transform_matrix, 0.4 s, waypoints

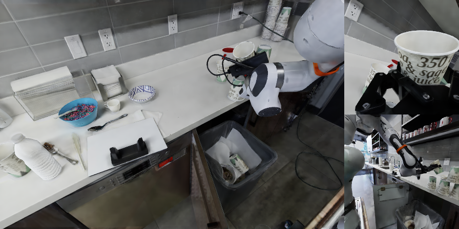R 653 -174 209, 81 -56 16, -56 -68 47, 74. Camera 173 502 538, 66 -36 -66, -52 -85 -6
matrix: 0.154 -0.560 0.814 0.653 0.470 -0.683 -0.559 -0.174 0.869 0.469 0.159 0.209; gripper: 0.074

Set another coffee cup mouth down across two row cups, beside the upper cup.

matrix: 0.512 -0.234 0.827 0.665 0.851 0.005 -0.525 -0.165 0.118 0.972 0.201 0.227; gripper: 0.075
